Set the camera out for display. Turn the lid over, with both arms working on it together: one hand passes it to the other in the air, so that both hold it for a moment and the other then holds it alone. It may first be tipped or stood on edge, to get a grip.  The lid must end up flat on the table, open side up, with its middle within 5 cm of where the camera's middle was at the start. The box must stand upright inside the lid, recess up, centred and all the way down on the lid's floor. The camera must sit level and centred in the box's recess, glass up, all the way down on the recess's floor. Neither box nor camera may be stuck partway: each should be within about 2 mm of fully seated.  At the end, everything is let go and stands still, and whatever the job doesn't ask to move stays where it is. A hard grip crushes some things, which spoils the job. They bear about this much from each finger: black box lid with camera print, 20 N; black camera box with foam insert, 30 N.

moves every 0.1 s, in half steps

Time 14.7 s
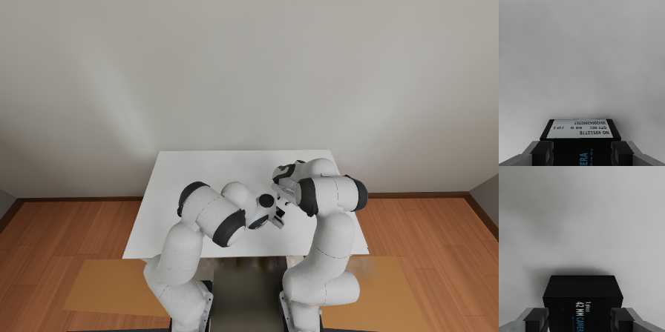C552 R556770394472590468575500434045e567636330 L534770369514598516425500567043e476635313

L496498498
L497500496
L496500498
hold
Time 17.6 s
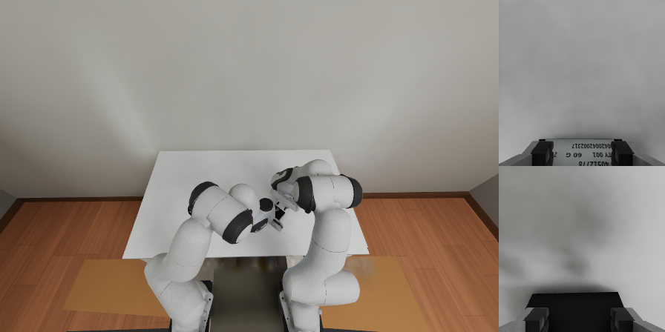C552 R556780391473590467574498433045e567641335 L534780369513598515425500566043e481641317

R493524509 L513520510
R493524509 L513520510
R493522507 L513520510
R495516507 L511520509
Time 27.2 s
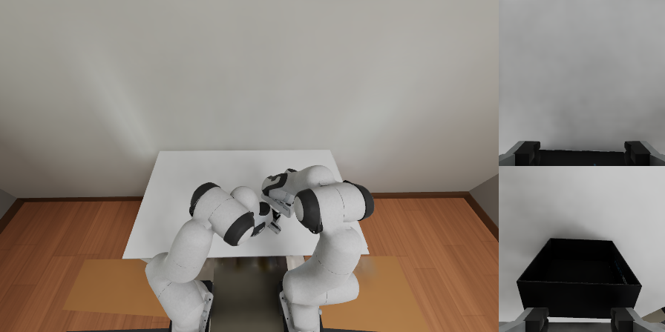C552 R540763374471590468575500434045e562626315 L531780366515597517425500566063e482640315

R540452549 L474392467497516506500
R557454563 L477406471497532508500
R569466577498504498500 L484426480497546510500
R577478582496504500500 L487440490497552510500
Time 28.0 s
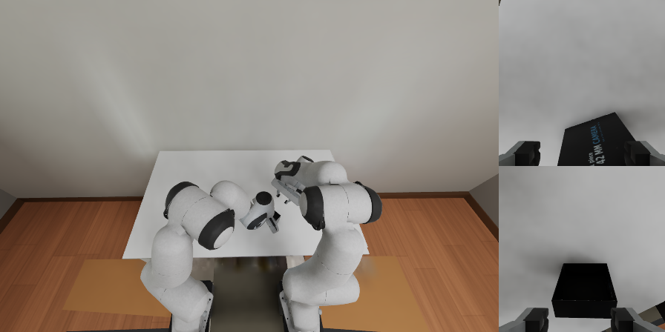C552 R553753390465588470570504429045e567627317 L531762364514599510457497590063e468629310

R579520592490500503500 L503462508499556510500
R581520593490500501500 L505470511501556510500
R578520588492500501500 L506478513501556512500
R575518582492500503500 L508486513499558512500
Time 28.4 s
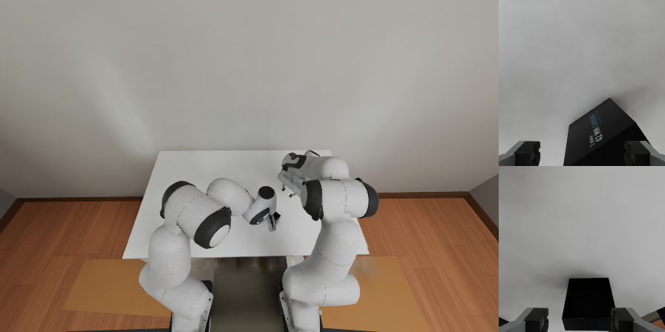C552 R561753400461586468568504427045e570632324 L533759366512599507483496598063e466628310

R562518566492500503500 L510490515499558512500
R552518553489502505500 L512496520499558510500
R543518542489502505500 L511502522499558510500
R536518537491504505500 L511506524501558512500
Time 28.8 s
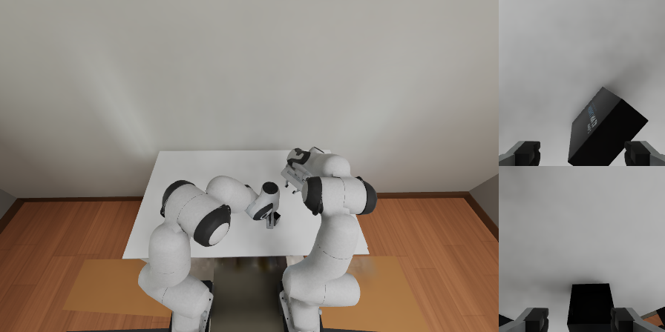C552 R566753405457584466566503425045e573636329 L536757368510599503510496599063e465629312

R532516534491506505500 L511506524501558512500
R530514534491508507500 L513506526501560512500
R530514534491508509500 L513504526501558512500
R530514534491510509500 L509502525501556512500
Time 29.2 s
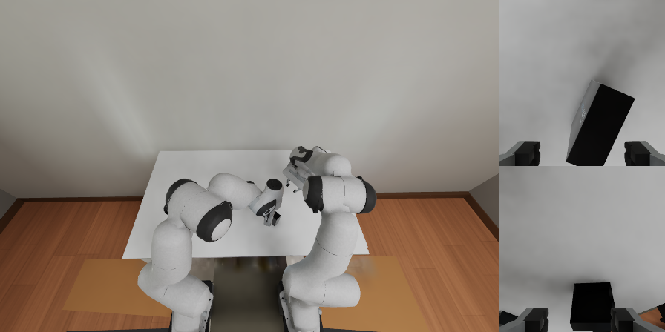C552 R568753407453581465564504424045e574638331 L538758371507600500536497593063e466631315

R528516532491508505500 L506502521503544510500
R527516529493508505500 L504502521503542510500
R525516529493508505500 L502502518503542510500
R523514527491508505500 L502502518501540510500
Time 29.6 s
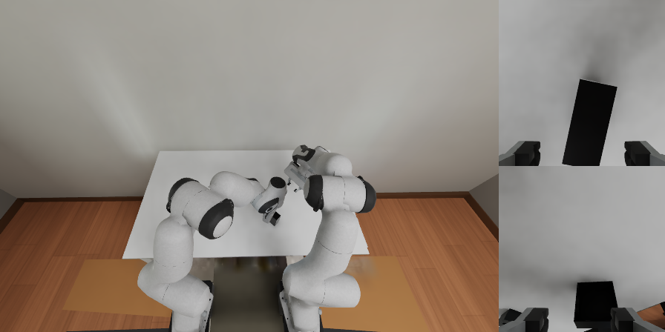C552 R569753408450579464562504422045e576640333 L540758373504600500553498584063e467633317

R525514527491508505500 L500500518501536508500
R525514525492508503500 L500500518503532508500
R523514525494506501500 L496502514503524508500
R522514521496504500500 L493502509503516506500
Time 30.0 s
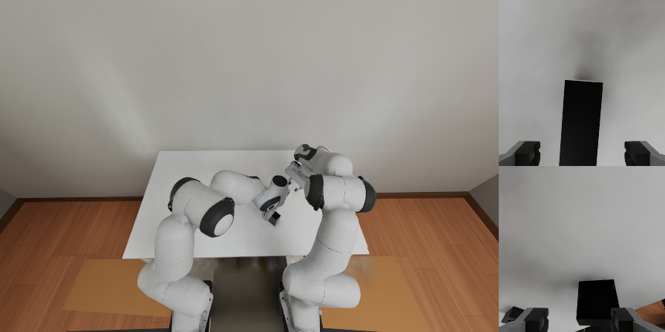C552 R570753409448577464561504421045e577641334 L542758374503600499563499578063e467634318

R518514520 L491500507501512506500
R518514518 L489500507501510506500
R518514518 L489498507503508506500
R516512516 L489498507503508506500
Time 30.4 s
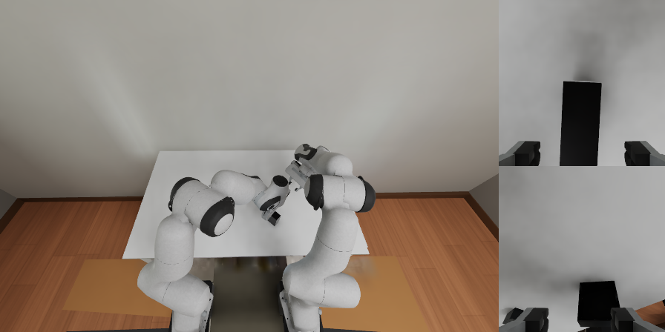C552 R571754411447577464560504420045e577642335 L541758375502600499565499576063e467634319

R515510512 L491498505501506504500
R509506507 L496500503
R504500502
hold
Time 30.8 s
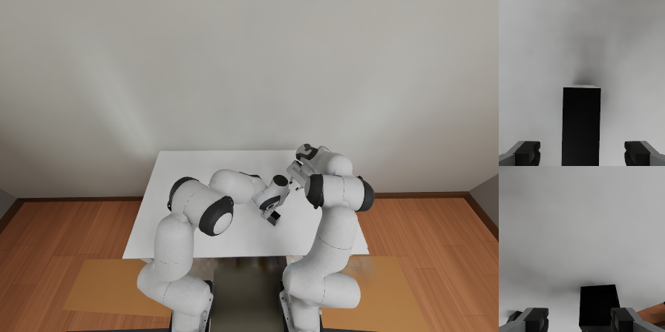C552 R573755412447576464559503419045e579645337 L540758375500600500567500575063e467634319

R496494498
R497496496
R499496494
R499496494
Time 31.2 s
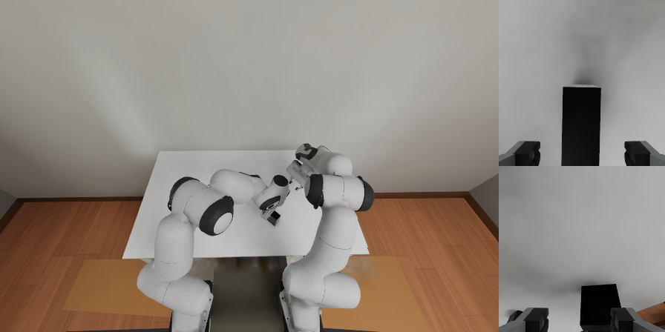C552 R572755413447576464559503420045e579645337 L540758375500600500567500575063e467635319

R501496494
R501496494
R501496494
R501496494
R500496496
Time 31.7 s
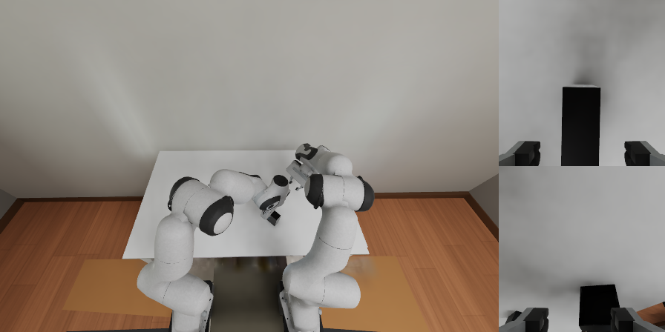C552 R572755412447577463560503420045e578644337 L541758375500600500567500575063e467635319

R499498496
R499500494
R499500494
R499502496
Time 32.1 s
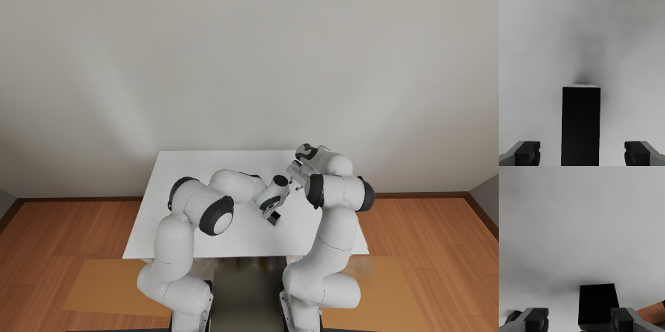C552 R572755412447577463560503420045e578644336 L541758375500600500567500575063e467635319

hold
hold
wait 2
L500508500
L498518500
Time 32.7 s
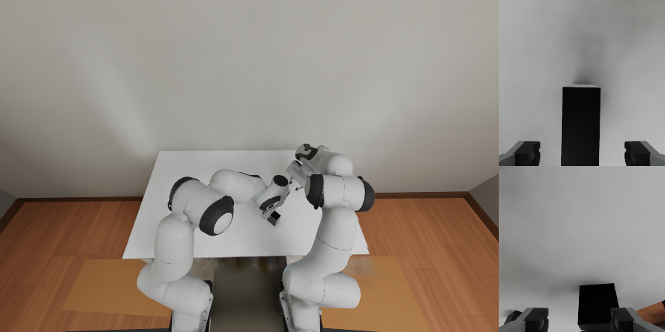C552 R572755412448577463560503420045e578644336 L540758375500600500567500575063e467635320

L498530500
L498538500502502500500
L500540502
L501536504
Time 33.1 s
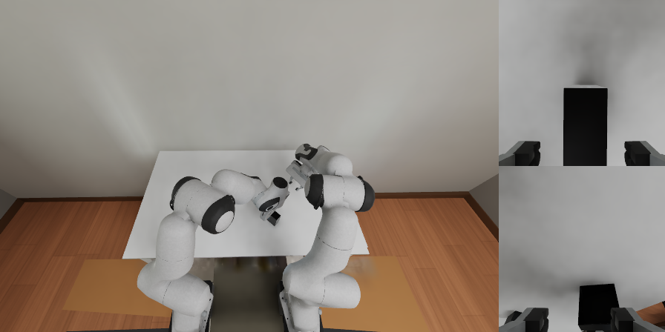C552 R572755412448577463560503420045e578644336 L540762375499600499568501573063e468636321

L503530504
L503520506
L503518506504500499500
L503518506
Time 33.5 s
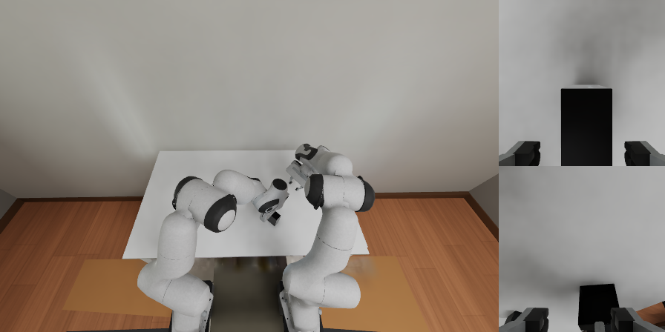C552 R572755412448577463560503420045e578644336 L540766374499600498569502573063e469638323

L503520506
L503518506
L503514506
L503508506
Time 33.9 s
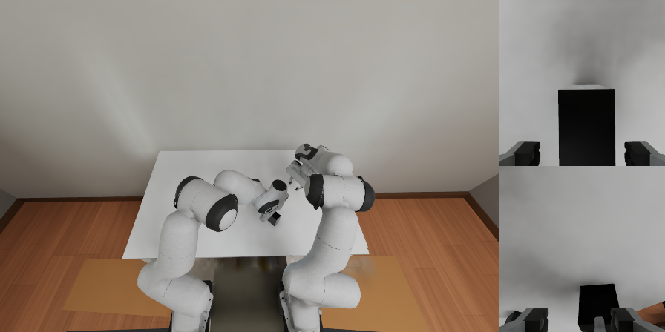C552 R572755412448577463560503420045e578644336 L540768374499600498569502572063e469639324

L503504506
L503504506
L503502504
L502504502
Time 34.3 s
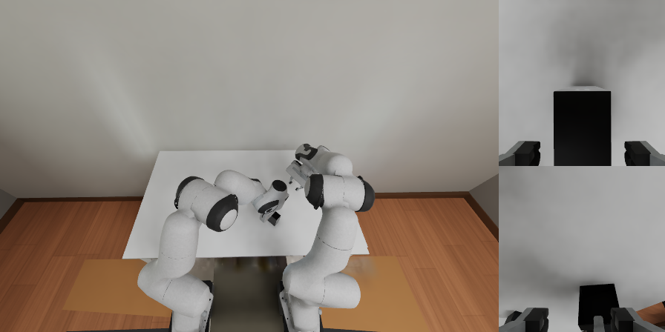C552 R572755412448577463560503420045e578644336 L540768375500600500569500573063e470639324

hold
hold
hold
hold
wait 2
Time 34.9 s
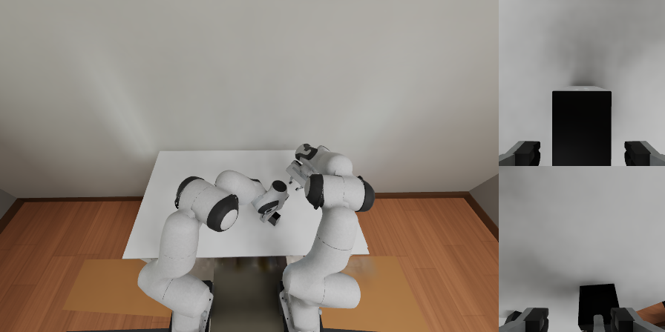C552 R572755412448577463560503420045e578644336 L540768375500600500568500573063e470640324

L500498500500500500473
L500498500500500500473
L500498500500500500486
hold
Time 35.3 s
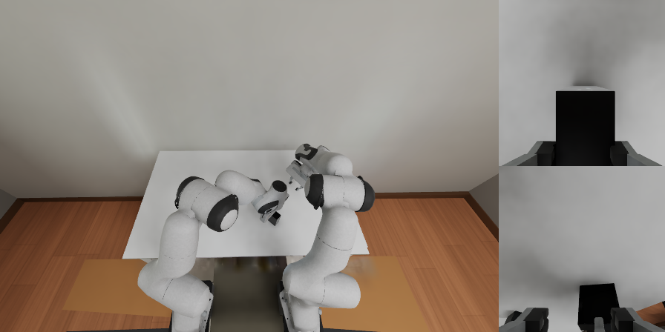C552 R572755412448577463560503420045e578644336 L540768375500600500568500573036e470640324

hold
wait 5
R494498501498502502489 L498488500
R487498504498504504489 L498476500
R473494507495506507500 L498458504500502498500
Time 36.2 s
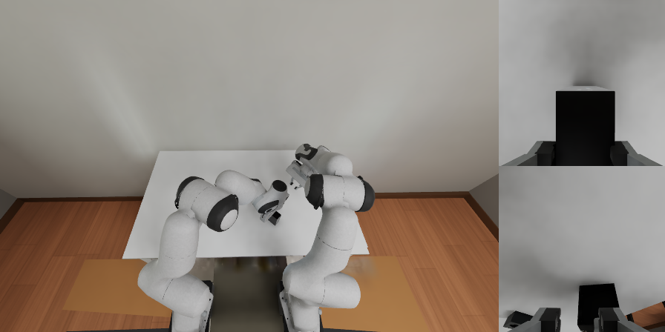C552 R572755412448577463560503420031e578644336 L541768376500600501568499573037e470639324

R458492511493510511507 L495440507503504494500
R446490515488514515500 L489440521508512485500
R440490517488514515500 L484444532513520477500
R439490521488514517500 L475458539518526470500
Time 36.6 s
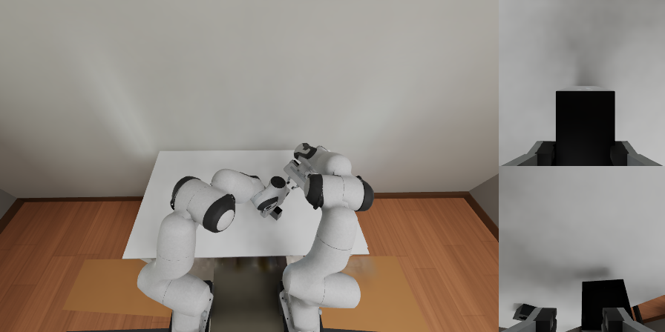C552 R566754412442573464556503417033e578644336 L542760381508599507571490569037e467637322

R441490525488514517500 L469470541520526468500
R442490527486516516500 L469476541520528466500
R444490527486516516500 L471476539520528466500
R444490529488516517500 L475476539520528466500
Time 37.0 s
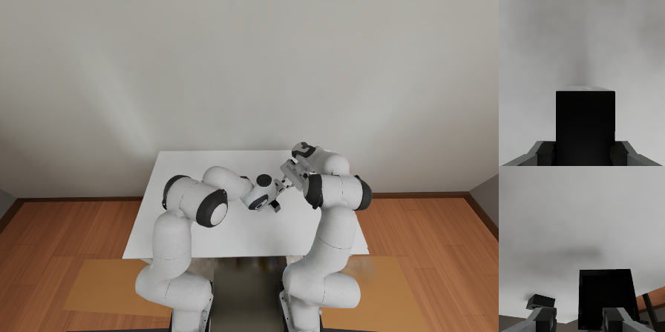C552 R559752414436568464550502414033e577645337 L539757390526595517576469557037e461636325

R448490528488514517500 L479480538520526468500
R457490525490510513500 L486488529515520476500
R463490524490510513500 L491494525511518479500
R467490522491508511500 L496498520508516481500
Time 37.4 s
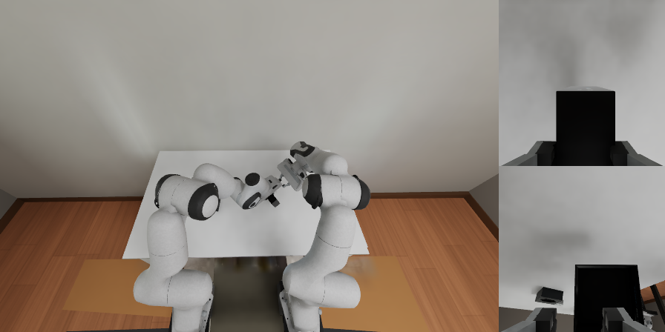C552 R553752415432564465547501412033e577646338 L536754395539590522577455546037e453638329

R469490522491508511500 L498496516508514483500
R471492521493508511500 L496496518508514485500
R473492521493508509500 L494498515508512487500
R475494519493508509500 L496498516508512487500
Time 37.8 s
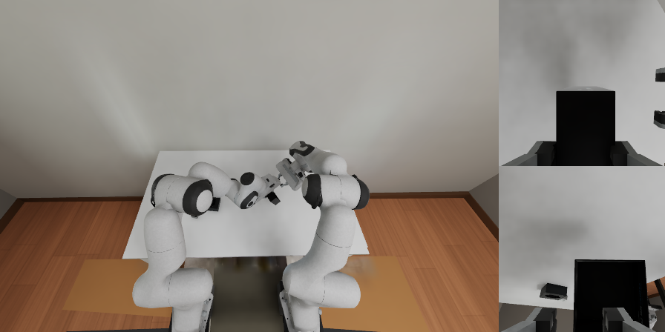C552 R550751416429561465545501410033e577647339 L536753398546586523576449541037e448640332

R475492519493506509500 L496498516510512487500
R475492519493506509500 L496498514508512487500
R479494520495506509500 L499500510505510491500
R484494518495504507500 L499502506503508494500
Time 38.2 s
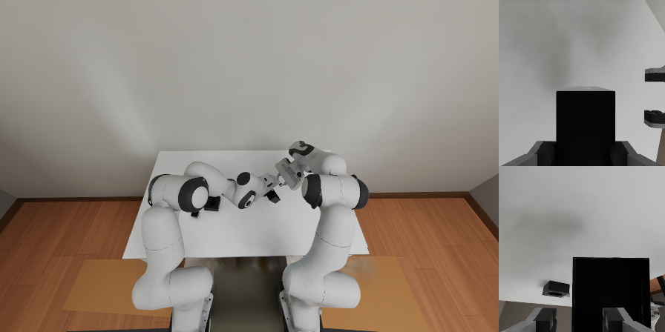C552 R549751416428560466543500410033e577647339 L535752400550583524574444537037e445642334

R488494517495504505500 L501502504502506496500
R488494517495504505500 L504502502502506496500
R488494517495504505500 L504500500502504496500
R488494517495504505500
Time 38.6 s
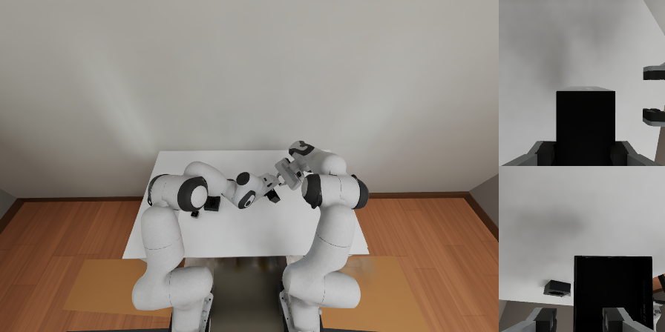C552 R548750417427559466542500409033e577647339 L535752400551582524574443536037e444643335

R490496515497502506500
R495498509 L498504502
R499500506 L498504502
hold
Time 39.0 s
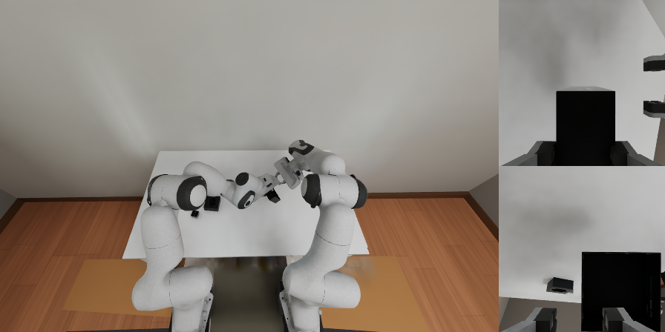C552 R547750419426558466542500409033e577649340 L535752400553582524574442534037e443644336

hold
R502498498
R502496498
R502498498
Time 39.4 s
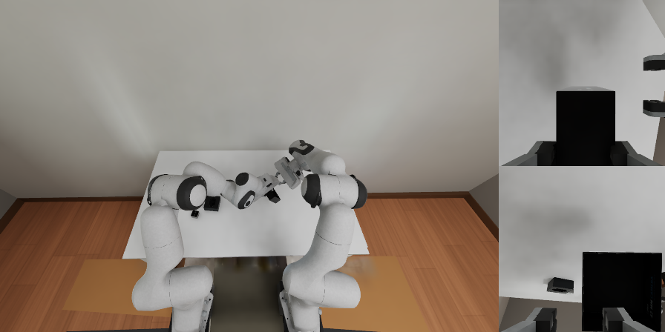C552 R547750419426557466542500409033e577649341 L535752400553581524574442534037e443644336

R500498498
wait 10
R495504493
R489510491
R476522485
R464532479500500498500
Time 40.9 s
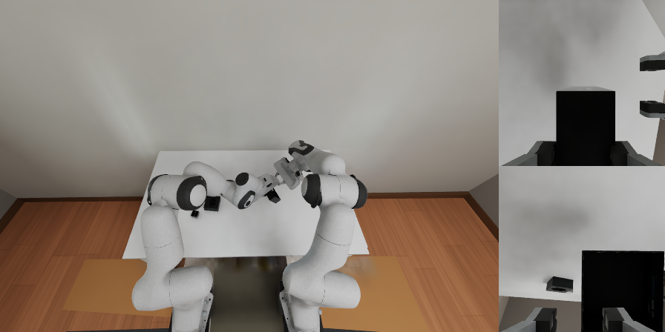C552 R546751418425557465542499409033e577649341 L535752400553581524574442534037e443644336

R468530484
R466532484
R469530486
R473528489
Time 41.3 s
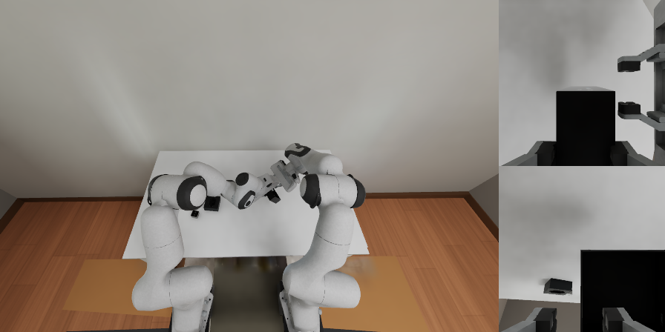C552 R541755415426557465542498409033e576649341 L535753400553581524574442535037e443644336

R475526489
R477524491
R481524494
R481522494
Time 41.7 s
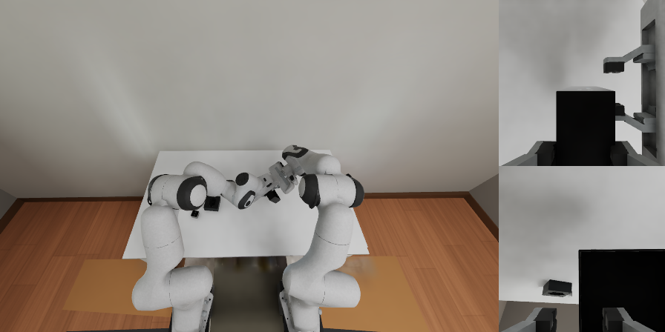C552 R538757414426557465542498409033e575649341 L535753400553582524574442535037e443644336

R485520494
R485522494
R485522494
R486520496
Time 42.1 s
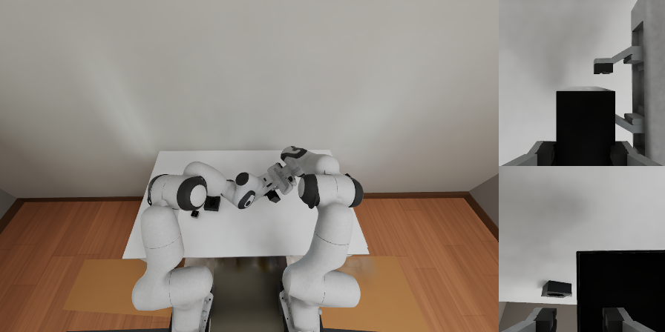C552 R537758413426557465541498409033e574649341 L535752400553582524574442534037e443644336

R490518499
R494514501
R496514501
R496514501
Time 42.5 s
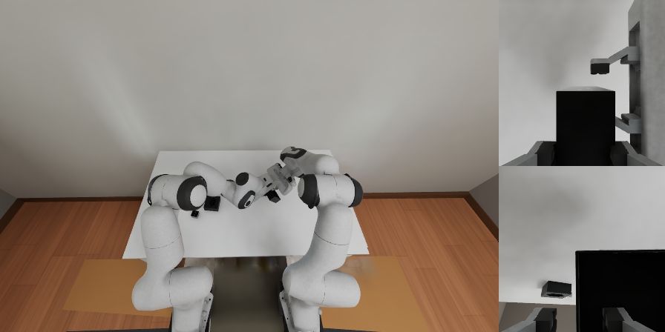C552 R536758413426557465542498409033e574649341 L535752400553582524574442534037e443644336

R496514501
R496512500
R496510500
R500506500
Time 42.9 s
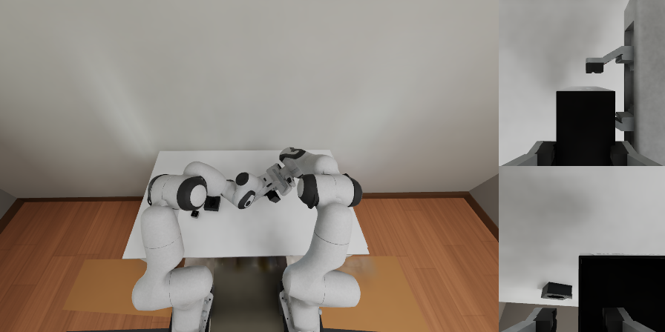C552 R535760413426557466542500409033e573649341 L535752400553582524574442534037e443644336

hold
hold
R504498502
hold
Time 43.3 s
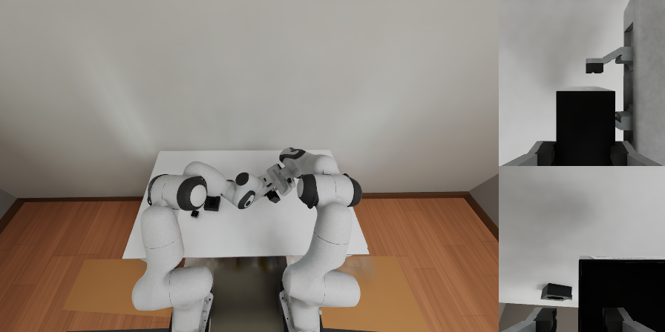C552 R536760413426558466542500409033e573649342 L535752400553582524574442535037e443644336

hold
hold
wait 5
R500498502500500498472
R500498500498500498472
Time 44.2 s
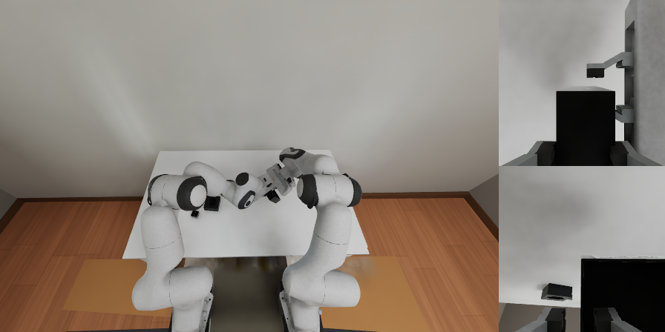C552 R536760413426558466542500409011e573649342 L535752400553582524574442535037e443644336

R500498500498500498486
hold
hold
hold
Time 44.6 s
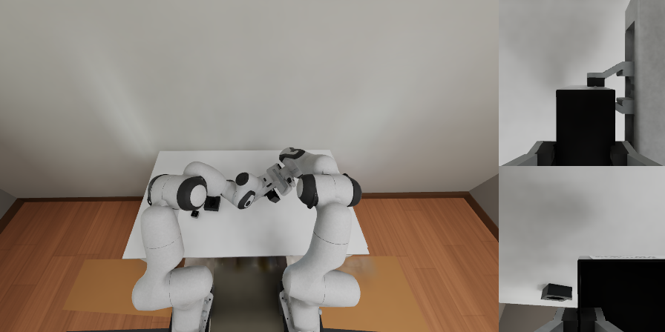C552 R536760413426558466542500409002e573649342 L535753400552582524574442535037e443644336

hold
hold
hold
hold
L500498500500502500534
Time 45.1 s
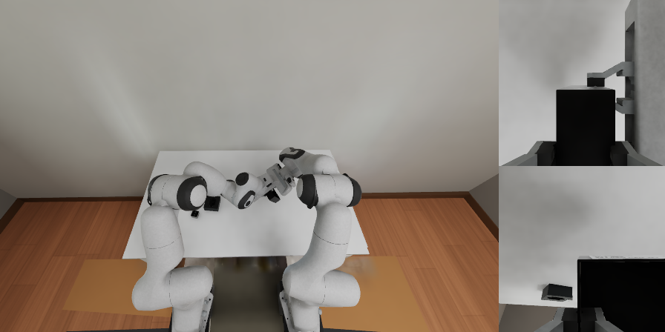C552 R536760413426558466541499409002e573649342 L535752400552582524574442535043e443644336

L500498500500502500534
L500498500500502500521
R502500496
R503502494
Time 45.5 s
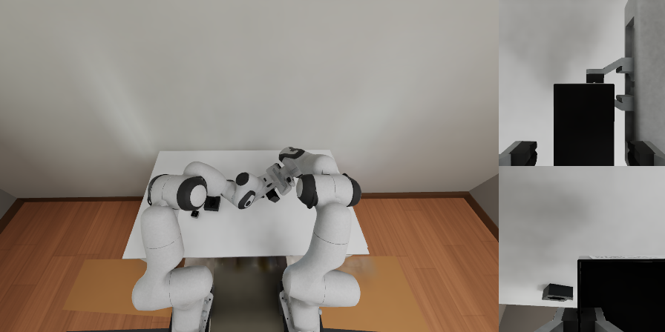C552 R535760414426558466541499409002e573649342 L535752400552582524574442535068e443644336

R503502494
R505502495
R503502494
R503502494 L498500500
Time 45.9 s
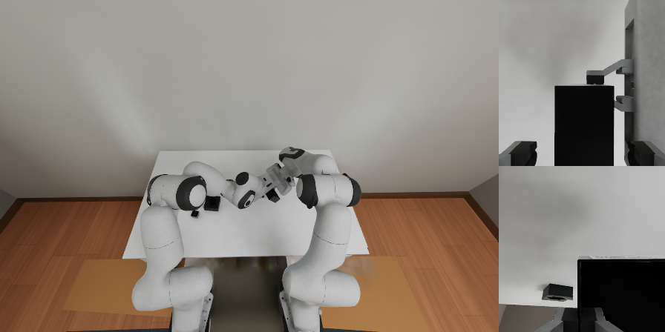C552 R535760413426558466541499409002e573649342 L535752400552582524574442535068e443644335

R502502496 L498498500
R502502496 L491484495
R502500496 L481470490
R503502492504496499500 L460460483
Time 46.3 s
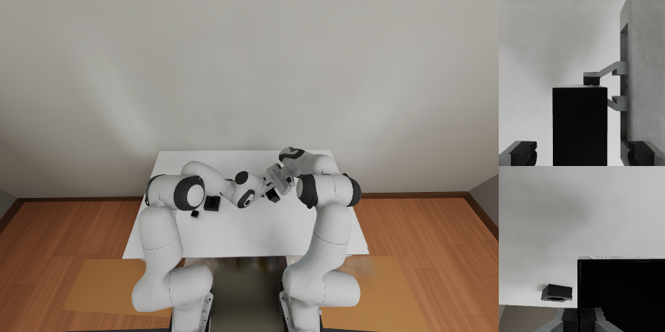C552 R535760413427558465542498409002e573649342 L534750400553581523574442535068e441643335

R506502487506494497500 L440458477501502504500
R511502479513486494500 L419476474501508510500
R513502473520480488500 L405496470500512516500
R514500471524478487500 L403510470500516518500
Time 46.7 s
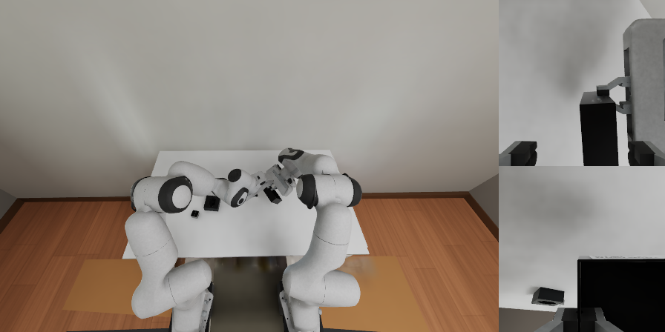C552 R537761410431562463548501412002e572648341 L523746397550584521577446533068e432638330

R512498469526476485500 L403518472500516516500
R510498467526474485500 L407520472500518516500
R510500465526474483500 L406522474500518516500
R507500475520482486500 L434514480503514510500
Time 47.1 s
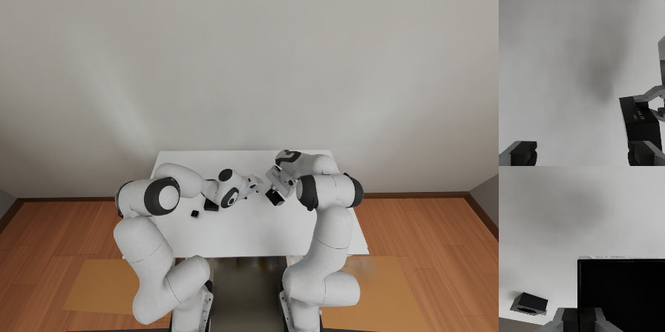C552 R539761406440570462559506420002e570644337 L509749394545588516584453527068e424636325

R509500475520482486500 L434512482503512510500
R511500473522480487500 L432514480503514512500
R516502472524476487500 L420516478502516516500
R511500477519482490500 L435510484503512512500
